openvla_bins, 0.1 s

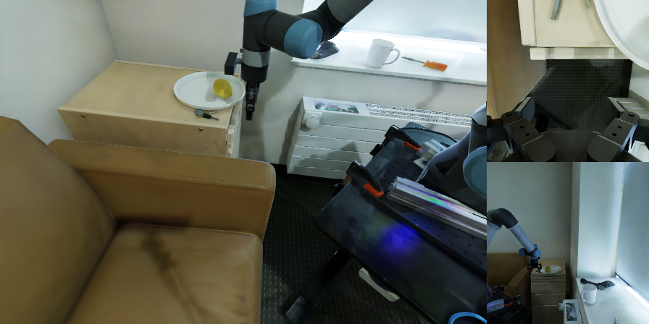R 23 -167 755, -6 69 72, 10 -71 69, 85. Camera 469, 6 -69 -72

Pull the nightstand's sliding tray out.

124 129 130 128 128 128 131
